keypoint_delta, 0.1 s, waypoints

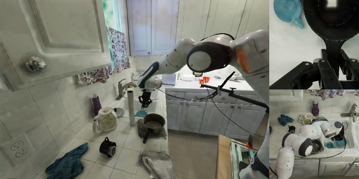R 56 476 784, -24 97 5, 92 24 -31, 22. Camera 530, -2 36 93, 100 6 0

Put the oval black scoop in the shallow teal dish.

R471543554525506494484494508
